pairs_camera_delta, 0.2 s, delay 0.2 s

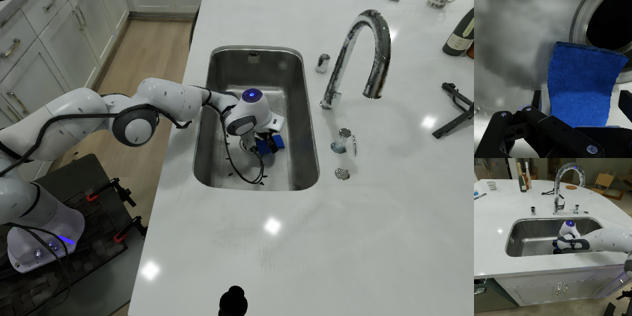R 147 -59 1241, 28 45 85, -36 -77 53, 88. Camera 744, 0 -58 -81

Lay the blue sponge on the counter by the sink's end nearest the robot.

position x=+0 y=+0 z=+0 grip=-40
